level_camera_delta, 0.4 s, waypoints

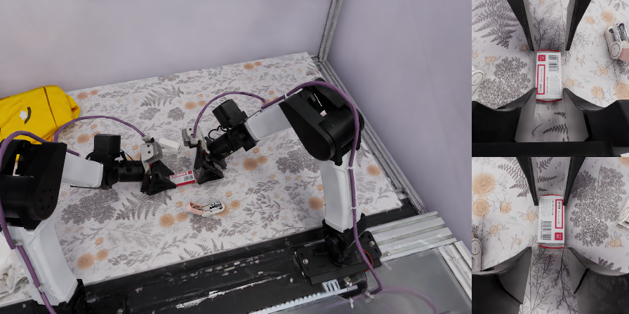R -107 770 497, -81 53 -26, -29 3 96, 51. L -182 771 478, 90 36 24, 27 -2 -96, 37. Camera 795, 0 81 58, 100 0 0

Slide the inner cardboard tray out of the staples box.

R496503503502503499498 L500500500501499500497
